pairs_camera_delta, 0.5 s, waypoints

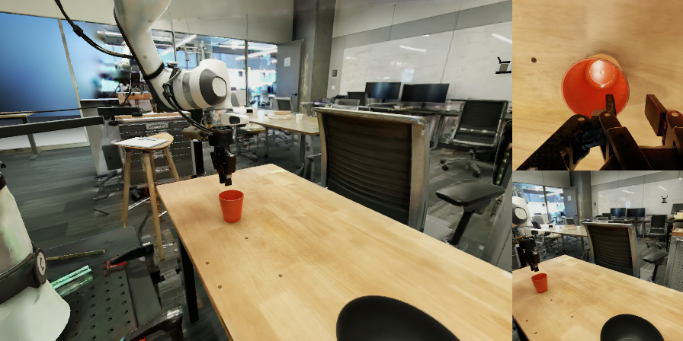R -97 33 740, 7 97 22, -54 -15 83, 32. Camera 395, 0 -94 -33

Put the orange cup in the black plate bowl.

position x=+3 y=+45 z=+14 rotation rx=-0.3 ry=+1.5 rz=+0.2 grip=+1
